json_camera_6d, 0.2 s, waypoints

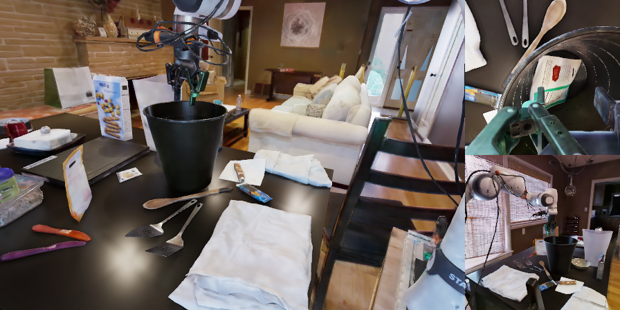R -142 -162 736, -14 91 39, -85 -31 42, 56. Camera 479, 4 -91 -41
{"arm": {"position": [-0.142, -0.162, 0.736], "rotation": [-0.503, 0.271, -0.820, -0.853, -0.310, 0.420], "gripper": 0.056}}

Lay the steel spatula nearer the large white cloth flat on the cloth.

{"arm": {"position": [-0.132, -0.145, 0.687], "rotation": [-0.415, 0.339, -0.844, -0.904, -0.261, 0.340], "gripper": 0.056}}
